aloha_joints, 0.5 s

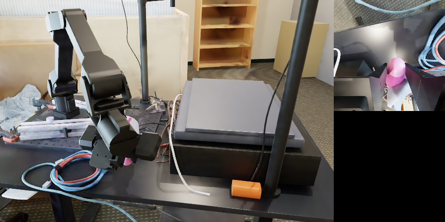R joints -28 130 98 -71 -21 49, 363 -120 72, -2 41 -91, -98 -18 -6, 26. Camera 720 -547 459, -46 78 -43, 86 50 0
[-0.483, 2.272, 1.705, -1.232, -0.363, 0.855, 0.30]

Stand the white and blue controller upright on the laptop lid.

[-0.379, 1.855, 1.559, -1.047, -0.327, 0.798, 0.00]
